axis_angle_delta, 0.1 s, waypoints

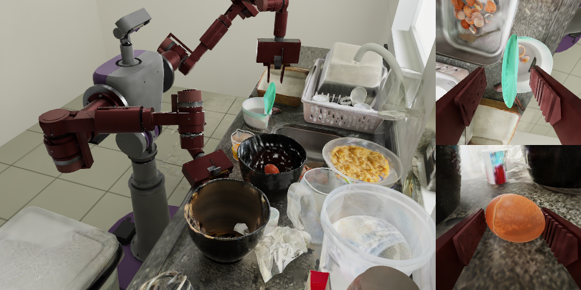R 427 -175 174, 76 -55 -33, -59 -81 -1, 52. L 470 303 399, 0 -1 -100, -95 -30 1, 44. Camera 699 -1010 975, -28 78 -56, 94 34 0

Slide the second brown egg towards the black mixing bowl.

right position: 0.0 0.1 0.0; rotation: 0.92 0.39 0.04 0.3; gripper: 6.0
left position: 0.0 0.0 0.0; rotation: 0.09 0.51 0.86 0.5; gripper: 4.4
